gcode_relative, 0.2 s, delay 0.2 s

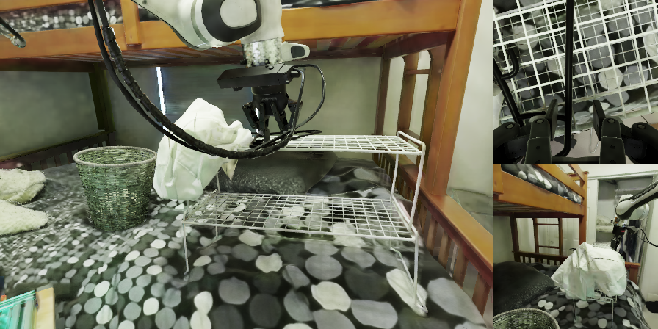R 615 6 395, 17 4 -98, 45 -89 4, 39. Camera 213 -501 538, 51 81 -29, 84 -54 -4

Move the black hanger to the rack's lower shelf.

G91 G1 X1.2 Y0.1 Z1.3 A0.0 B-0.4 C0.1 S0.0
